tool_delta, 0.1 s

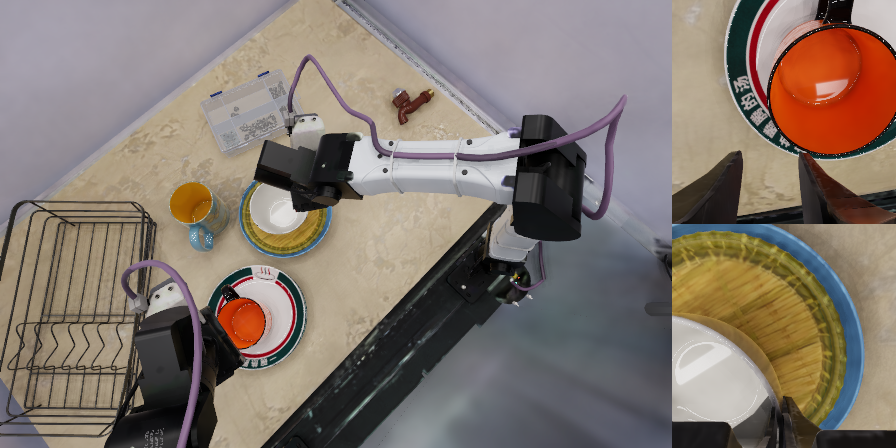R -62 680 218, -24 91 35, 96 16 23, 5. L -194 617 -57, -24 91 34, 84 2 55, 33. Camera 767, -1 97 24, 100 1 0

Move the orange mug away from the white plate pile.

R513488479506503503495 L502500500500501500499
